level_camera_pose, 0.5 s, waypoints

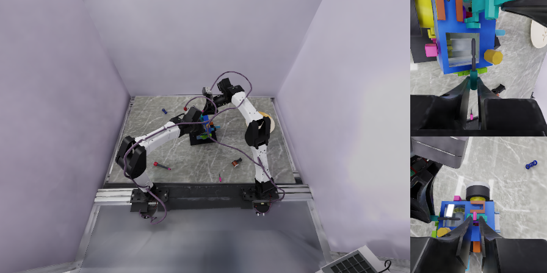R 2 730 620, -90 41 -15, -16 1 99, 12. L 1 781 520, 34 76 56, 86 -50 15, 11. Camera 937, 1 85 53, 100 -2 0
R501682405410541485484501599012 L500695380534576556586450515011

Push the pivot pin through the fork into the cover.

R501685405409540485484499599000 L500695380534576556586450515000
